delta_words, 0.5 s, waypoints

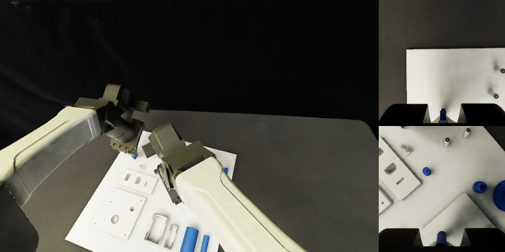R -30 517 174, -17 94 29, 86 0 51, 14. L -198 534 318, 11 94 33, 95 0 -32, 7. Camera 569, -2 78 63, 100 3 0

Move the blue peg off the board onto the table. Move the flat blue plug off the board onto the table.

R right 6 up 41 near 1 tipaway 0 close 14 L left 3 up 1 near 2 tipnear 1 close 7
